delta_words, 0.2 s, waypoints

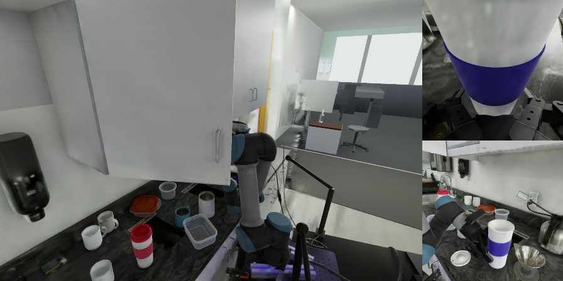R 154 794 1232, 20 54 82, 97 0 -24, 70. Camera 866, 0 35 94, 100 0 0

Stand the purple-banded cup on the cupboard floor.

R left 29 up 81 near 41 tipaway 0 close 40
